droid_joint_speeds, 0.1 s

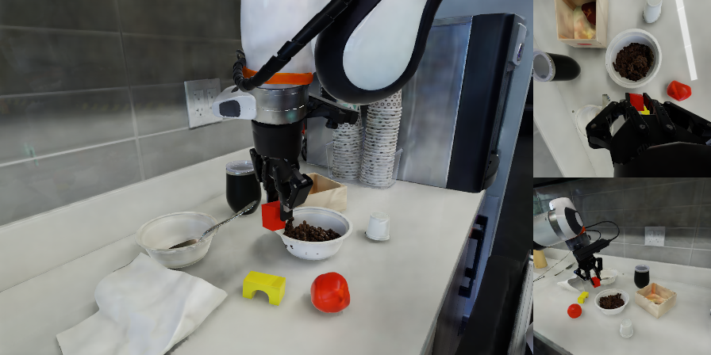R joints 15 -8 -1 -157 -30 153 -36, 413 77 118, 17 -19 -97, -94 25 -22, 31. Camera 89 454 339, 64 -70 -32, -74 -67 -4

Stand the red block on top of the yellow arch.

[0.18, -0.02, 0.21, -0.03, 0.07, -0.08, 0.32, 1.00]
